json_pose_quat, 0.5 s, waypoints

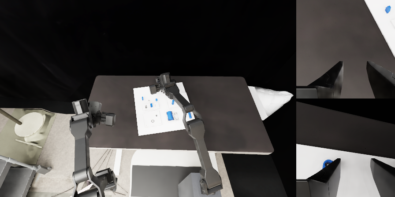R 637 -15 65, 73 27 -63, 34 -94 -1, 34. L 309 301 209, 66 -10 -75, -14 -99 0, 27. Camera -95 24 945, 57 4 -82, 3 -100 -3
{"right": {"position": [0.637, -0.015, 0.065], "rotation": [0.079, -0.889, -0.155, -0.425], "gripper": 0.034}, "left": {"position": [0.309, 0.301, 0.209], "rotation": [0.026, 0.932, -0.065, 0.355], "gripper": 0.027}}

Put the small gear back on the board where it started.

{"right": {"position": [0.634, 0.025, 0.051], "rotation": [0.095, -0.873, -0.182, -0.442], "gripper": 0.031}, "left": {"rotation": [0.026, 0.933, -0.065, 0.354]}}
